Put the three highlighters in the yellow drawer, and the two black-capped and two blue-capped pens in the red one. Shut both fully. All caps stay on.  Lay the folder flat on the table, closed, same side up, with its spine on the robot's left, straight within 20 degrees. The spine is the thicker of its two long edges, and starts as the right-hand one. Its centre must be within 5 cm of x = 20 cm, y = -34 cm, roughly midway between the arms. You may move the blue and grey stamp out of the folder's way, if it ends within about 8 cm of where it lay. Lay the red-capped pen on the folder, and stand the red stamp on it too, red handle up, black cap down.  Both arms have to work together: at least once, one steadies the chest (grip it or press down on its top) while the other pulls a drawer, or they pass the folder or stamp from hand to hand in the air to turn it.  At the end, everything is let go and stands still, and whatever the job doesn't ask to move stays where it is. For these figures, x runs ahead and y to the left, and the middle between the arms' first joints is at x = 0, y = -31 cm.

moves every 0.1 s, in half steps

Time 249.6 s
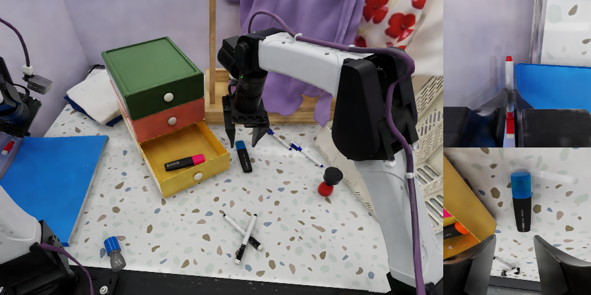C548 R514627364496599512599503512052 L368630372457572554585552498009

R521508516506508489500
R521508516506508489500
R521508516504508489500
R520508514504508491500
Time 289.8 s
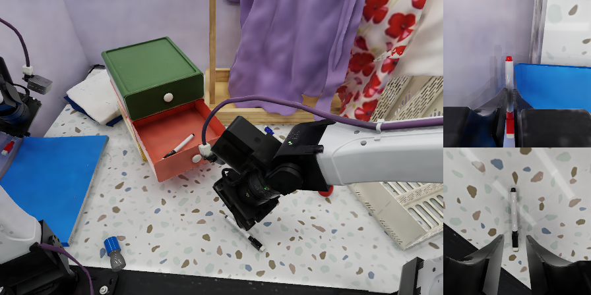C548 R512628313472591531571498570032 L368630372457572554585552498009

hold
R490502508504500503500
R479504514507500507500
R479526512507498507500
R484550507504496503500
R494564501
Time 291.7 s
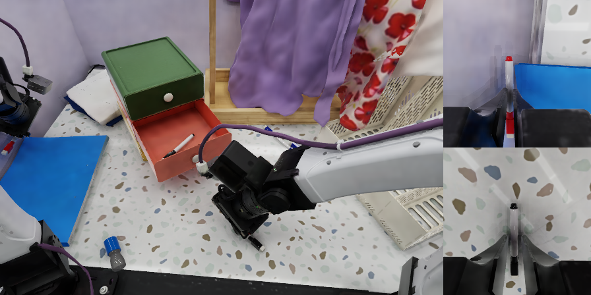C548 R511641314471590533570496572021 L368630372457572554585552498009

R503510496496500497480
R503510493494500497493
R503510493494500497493
R503510493494500497493
R503510493
R503510493
R503510493
R503510493
R503510493
R503510493
R503510493
R503510493
R519506483492500490493
R536502472487500483493
R540470469487494481493
R545438466487490481493
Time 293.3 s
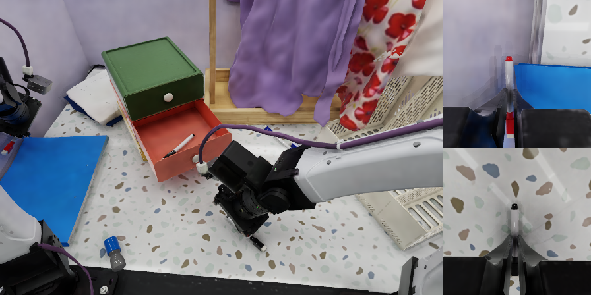C548 R513640313474591531569495572009 L368630372457572554585552498009

R530392479493480484493
R502350502499472494493
R462320540509460504493
R449316558513452507493
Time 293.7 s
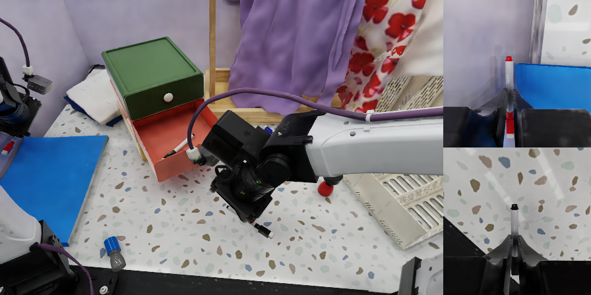C548 R510622315472592528558493581009 L368630372457572554585552498009

R447330567516444503493
R447346576514440499493
R439376586517440497493
R432392591517438497493
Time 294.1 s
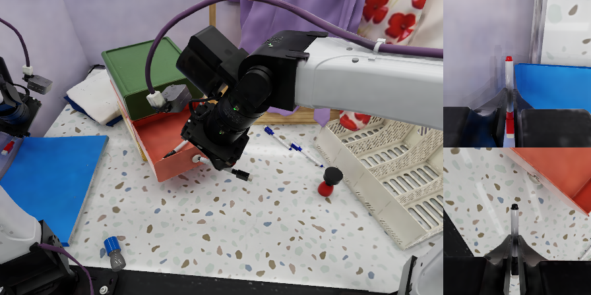C548 R497600329461587529536486592009 L368630372457572554585552498009

R437416586518442499493
R443432579518446501493
R448454572518450503493
R446462571519454506493
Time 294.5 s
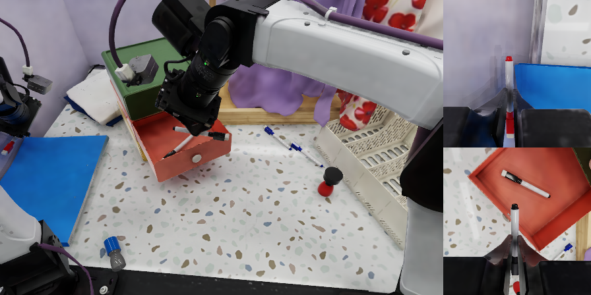C548 R486594342454585526515478596009 L368630372457572554585552498009

R444482573521464510493
R444498571520470512493
R458528559514480511493
R463546554510486512493
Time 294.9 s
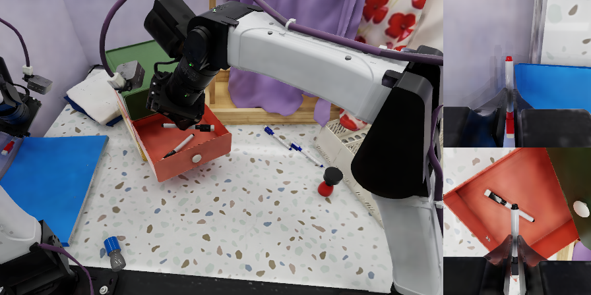C548 R479599351450583524500473596009 L368630372457572554585552498009

R476556542506492509493
R486568532503496507493
R489560524501498504493
R492546521501498504493
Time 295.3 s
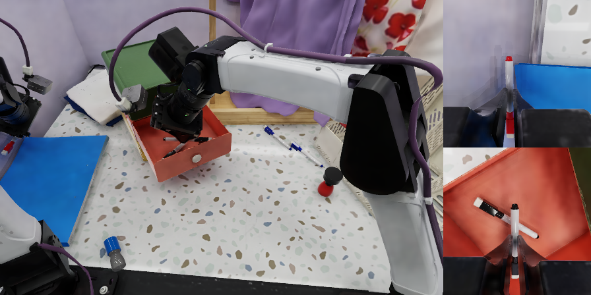C548 R477615355451584522496473596009 L368630372457572554585552498009

R492518521503500507493
R494500519502500509493
R495486515502500509493
R497484514501500506493
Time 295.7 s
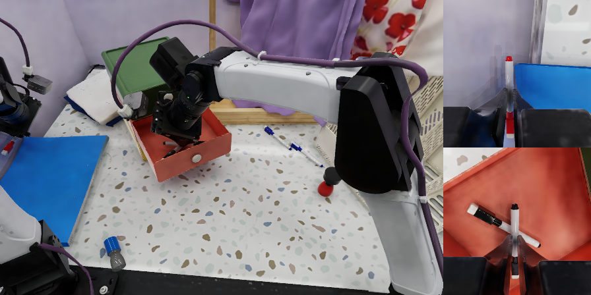C548 R476618356450584522496472596009 L368630372457572554585552498009

R500484510
R500486508
R500484508499500506515
R500484508499500506515
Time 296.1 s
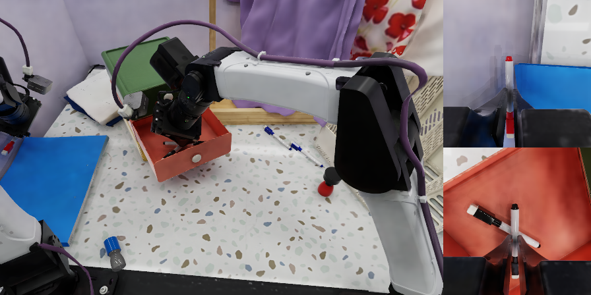C548 R476618356450584522496473596015 L368630372457572554585552498009

R500484508501500504513
R499484508
R497484504
R496484501
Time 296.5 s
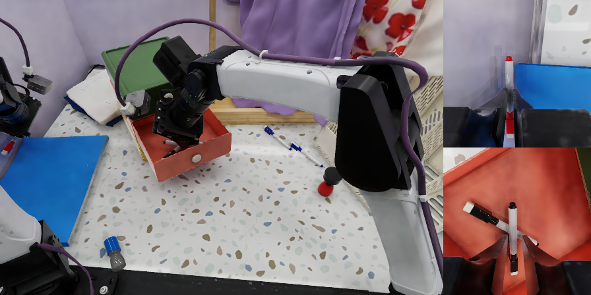C548 R477618357450584522497473596022 L368630372457572554585552498009

R496486501
R506484491498500498500
R518482481493502493500
R526454472491502492500
R531430463491502492500
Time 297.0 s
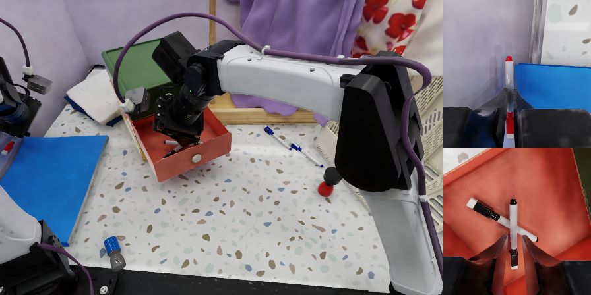C548 R477616356450584521496474597022 L368630372457572554585552498009

R522394470498504500500
R513366474504506509500
R514364480509512516500
R519374483511516518500
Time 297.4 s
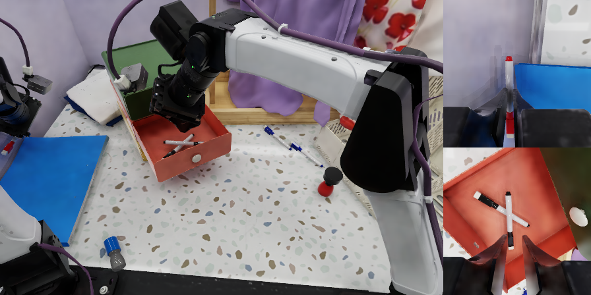C548 R478601355448582523499473596022 L368630372457572554585552498009

R532410484507522518500
R537444487505528515500
R547472497503540519500
R548478507503550525500
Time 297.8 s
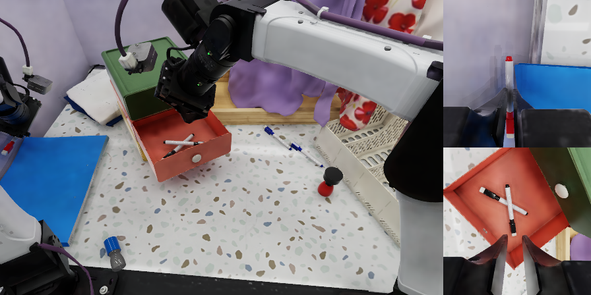C548 R482593352445578528508471595022 L368630372457572554585552498009

R580480509506566534500
R614476511509580540500
R651484510510588547510
R662482516513594551510
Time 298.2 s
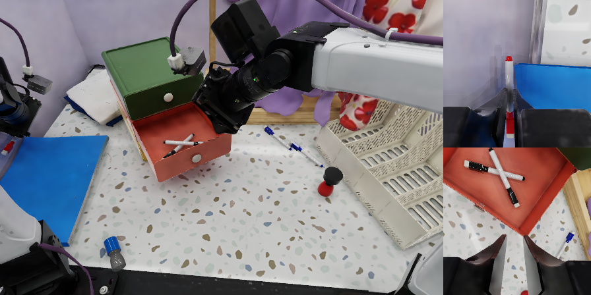C548 R502596349448572546544476587028 L368630372457572554585552498009

R659498530516590554508
R656518537517586552500
R649542552516576546500
R645554560517568540500
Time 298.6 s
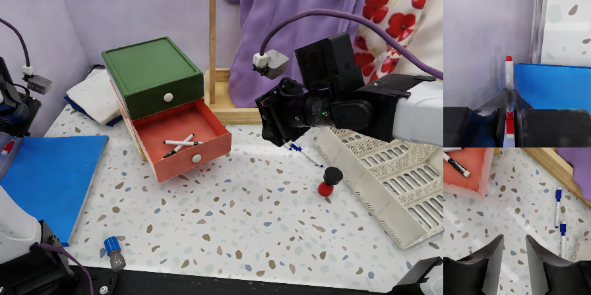C548 R529602352459560568578485560032 L368630372457572554585552498009

R640570569516556532500
R633582570516548525500
R617592561509536518500
R600600551502528513500
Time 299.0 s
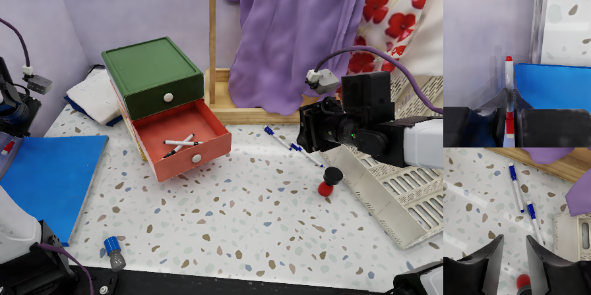C548 R550615360473556578592491538032 L368630372457572554585552498009

R565584534497518507500
R539562520499510506500
R513526508503504505500
R504510503506502503500
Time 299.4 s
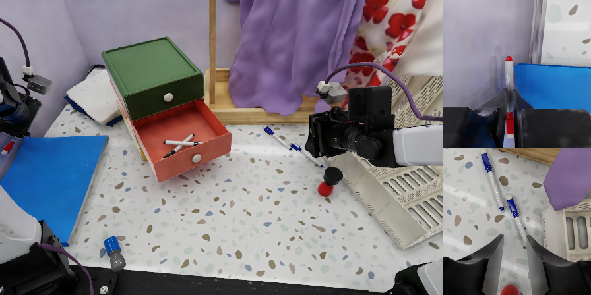C548 R559626365478558578595495531032 L368630372457572554585552498009

R501510496
R503514494
R503516493
R504516491
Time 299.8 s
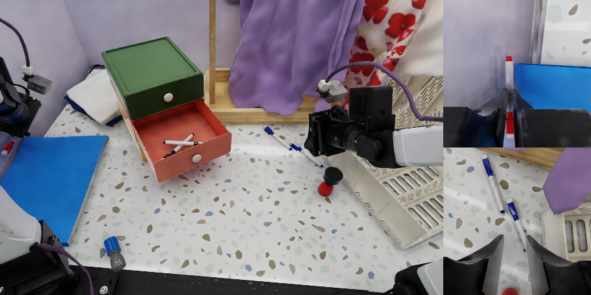C548 R558625366477556580595495531032 L368630372457572554585552498009

R504516491
R503512494
R502506498
hold
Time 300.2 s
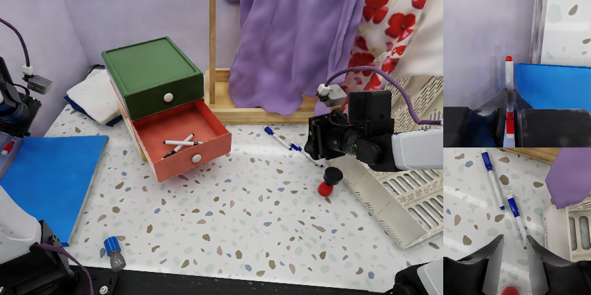C548 R559627364477557579595495531032 L368630372457572554585552498009

hold
hold
R499496508504500501500
R499492516508500501500
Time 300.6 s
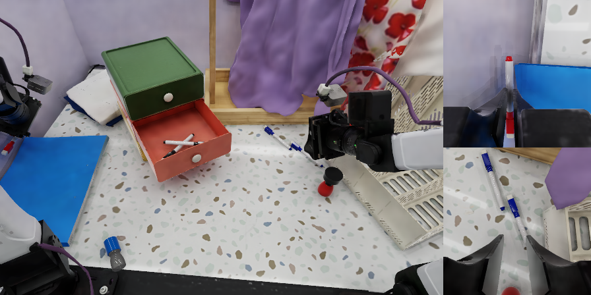C548 R558627365477556580595495531032 L368630372457572554585552498009

R497506526508500501500
R494520531508500501500
R494540533504500501500
R494548533502500500500
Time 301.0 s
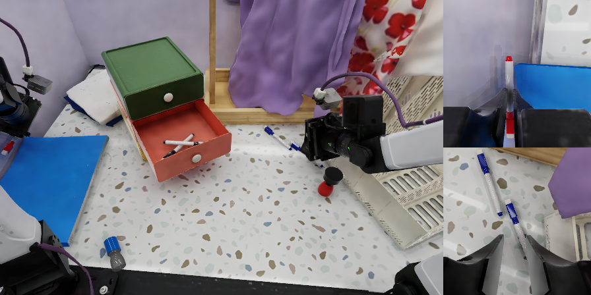C548 R558633368477556579595495531032 L368630372457572554585552498009

R494542529502500500500
R495532528
R495516526506500501500
R496508524506500501500
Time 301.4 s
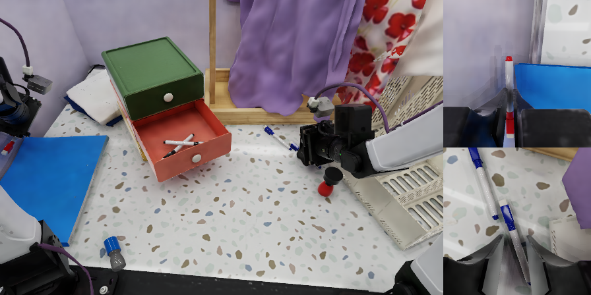C548 R558639370477557579595496530032 L368630372457572554585552498009

R498510512
R499512506
R500512500494500497500
R500512498493500497500
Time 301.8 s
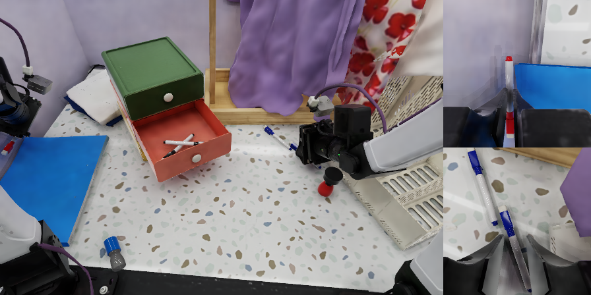C548 R557639372477554581595496530032 L368630372457572554585552498009

R500514498493500497500
R502514498493500497500
R502514498493500497500
R503512496493500497500
R501512494493500497468
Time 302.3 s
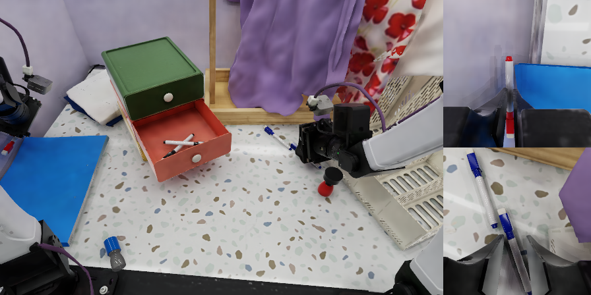C548 R557639373477554581595496530027 L368630372457572554585552498009

R501512492493500497468
R504512491494500497480
R504512491494500497492
R504512491494500497492
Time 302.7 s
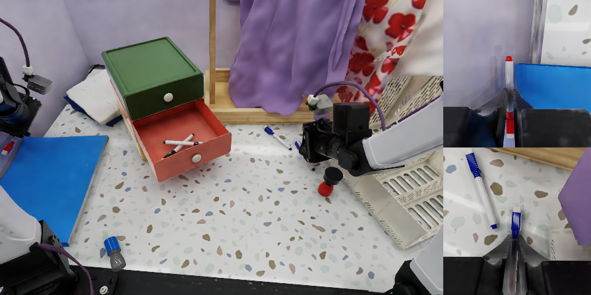C548 R557639373477555581595496530010 L368630372457572554585552498009

R504512491494500497492
R504512491
R504512491
R504512491
R506512491
R506512491
R504512491
R504512491
R504512491
R504512491
R507516475486500497492 L499500504
R510522459478500496492 L497500507502500500492
R515496444476502496492 L495508513
R515470430474504495492 L492514521504500503492
R495430430480502496492 L491526527
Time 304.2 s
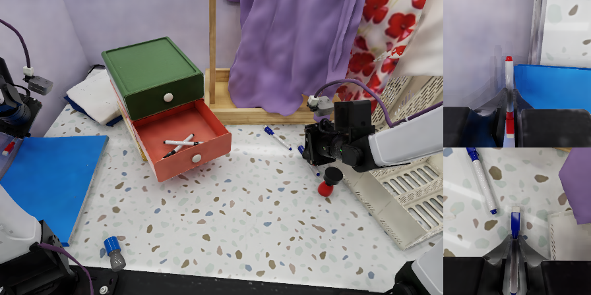C548 R559639368480562576596496529010 L368631373457573554585552498009

R472390444492500499492 L488532530
R426354472507488503492 L489528528504500501492
R387328495517478509492 L491522527
R357322506520466512492 L494514523
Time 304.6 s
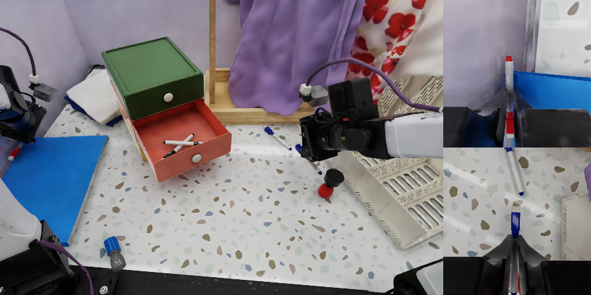C548 R550624359477569569593493537010 L368638374458574552586551497009

R345328500518458514492 L494508521506500501492
R339344488515448515492 L495506517
R335352481513438517492 L497506514
R326372476511422516492 L498504512
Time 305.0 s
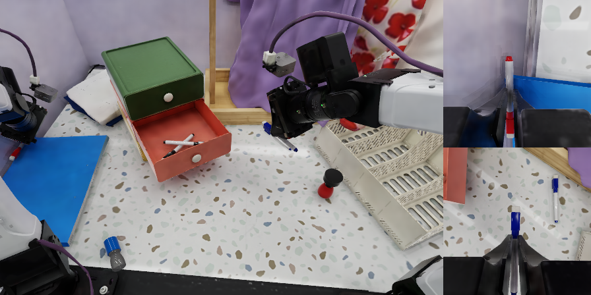C548 R527604357459567562580494559010 L367639375457573553586552498009

R317390468507410516492 L498504510
R316416462505398515492 L498504510
R317428456503392517492 L499504508
R323438465507392520492 L499504508
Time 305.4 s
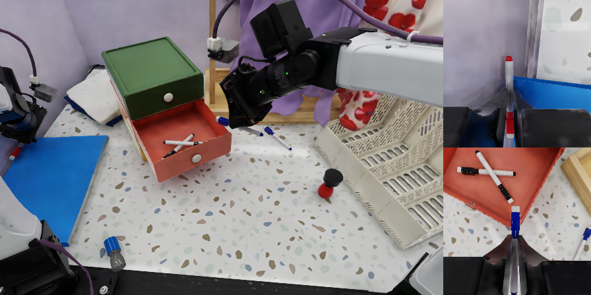C548 R502598353437569536547498588010 L367639375457573554585552498009

R328442472508396522492 L499504508
R341454491513410527492 L501504506
R353464503519424530492 L501504506
R388494510517444530492 L499504506
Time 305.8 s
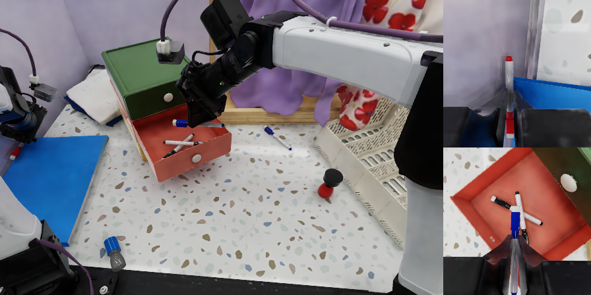C548 R483599354427567510513499599010 L367639375457572554586552499009

R414518512515460527492 L499502504
R441534509512474525492 L499502504
R451538513510482524492 L499504504
R458532508508486524492 L499502504
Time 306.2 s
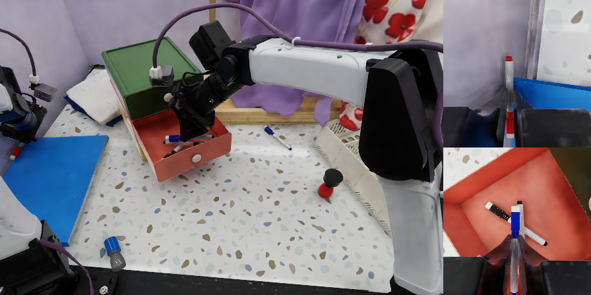C548 R478613354426568500500501600010 L367639376457572554586552499009

R462524507508490522492 L499502504
R464502509508492522492 L499502504
R473504505505494517492 L499504504
R480504500504494513492 L499502504
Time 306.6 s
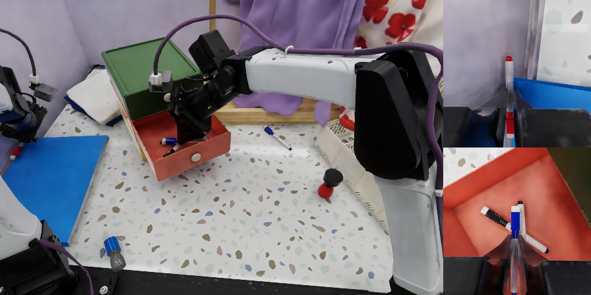C548 R475615356423564500499498600010 L367639376457572554586552499009

R482502499502494513492 L499502504
R484502497500494510492 L499502504
R484502497500494510492 L499502504
R482486499504494513514 L499502504
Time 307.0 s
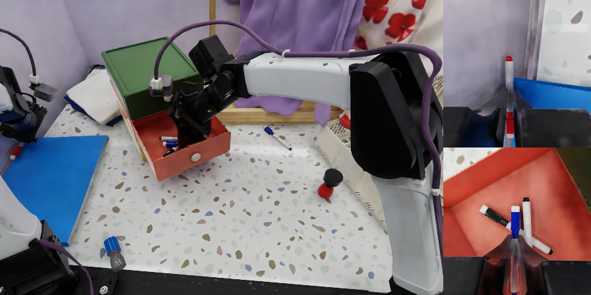C548 R475617355424565499498499600010 L367639376457572554586552499009

R482482499504494513514 L499502504
R482482499504494513513 L499502504
R482480501506496513500 L499504504
R481478503506496513500 L499504504
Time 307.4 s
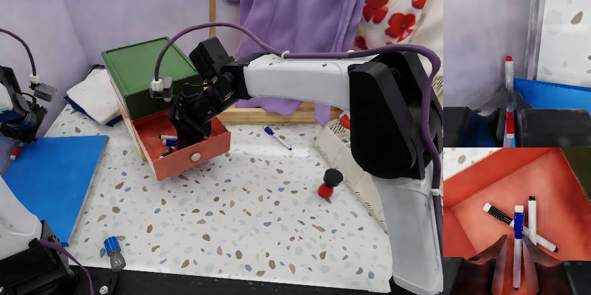C548 R475618355423564498498500600022 L367639376457572554586552499009

R483478503506496511500 L500504502
R485476503504498509500 L500504502
R497476495500498502500 L500504502
R509478485494500497500
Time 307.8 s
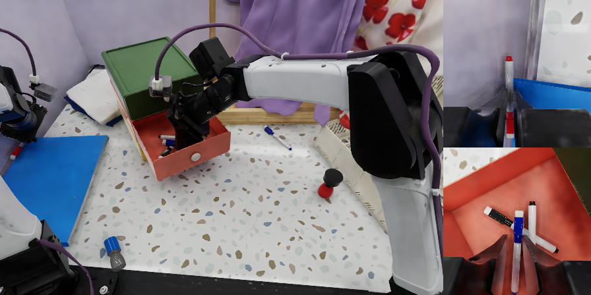C548 R474618355421561498496499600022 L367639376457572554586552499009

R514452478493500495500
R519424475493502495500 L500504502
R513374484502504502500
R507330493512506510500
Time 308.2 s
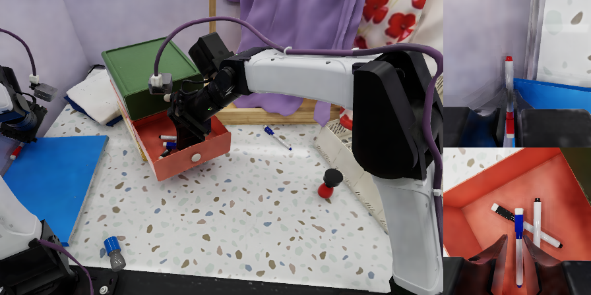C548 R475613353423563496496502600022 L367639376457572554586552499009

R528328489517512515500
R552344481517520515500 L500504502
R598398467512528512500 L500504502
R626448467507536507500
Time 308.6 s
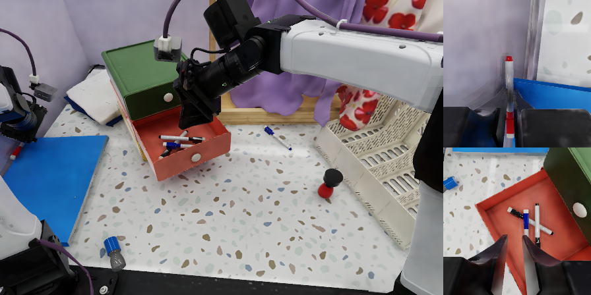C548 R482593347417556503500495600022 L367639376457572554586552499009

R655488478505546507505
R670498493507554507505
R675504512512560512509
R672504526517564515506
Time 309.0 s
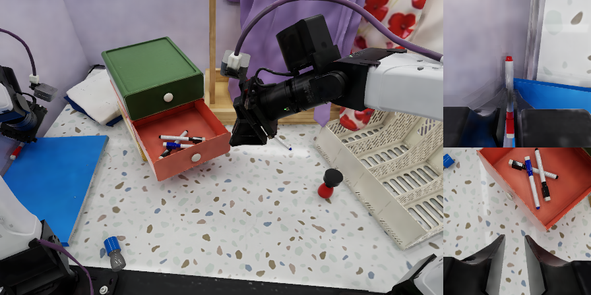C548 R508597341419554522523496597030 L367639376457572554586552499009

R657508554523566519500
R646516576525566519500
R635530603525568519500
R633540618525570519500
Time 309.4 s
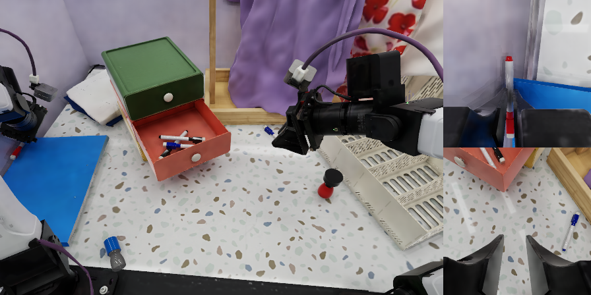C548 R529602347424546547549492587032 L367639376457572554586552499009

R617562624519566516500 L500504502
R605578625514562513500
R578590614504552509500
R563590599501544506500
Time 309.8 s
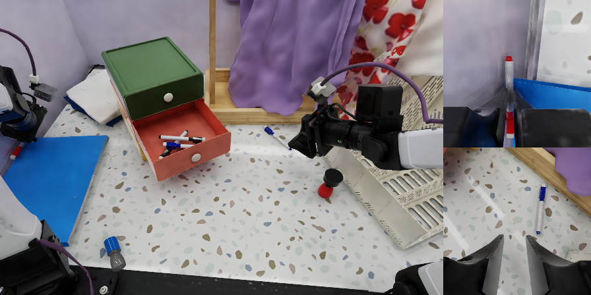C548 R544618362438542566571494570032 L367639376457572554586552499009

R543556577503534505500
R532530559506526503500
R525502541508520501500
R522490533508516501500 L500504502
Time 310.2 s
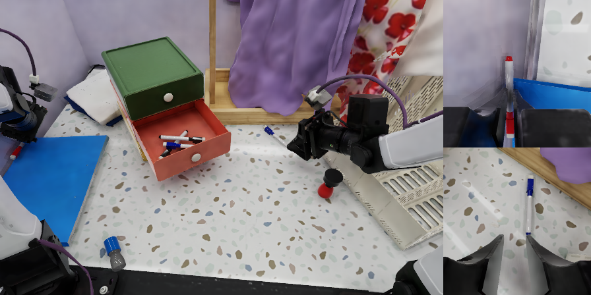C548 R547628368443542571577497564032 L367639376457572554586552499009

R523490527506516501500
R522494522502514498500
R521498518500514498500 L500504502
R521502516500514498500
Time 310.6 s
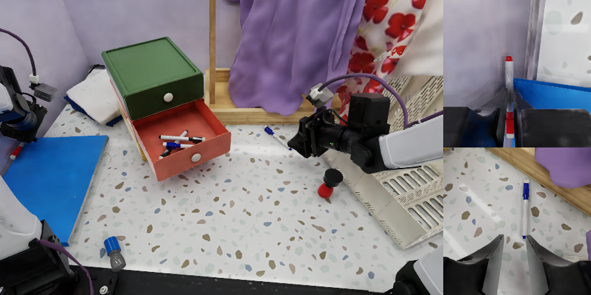C548 R548627370445540573579496562032 L367639376457572554586552499009

R519500516500512498500 L500504502
R514500513500508500500 L500504502
R506496509
R501494506 L500504502
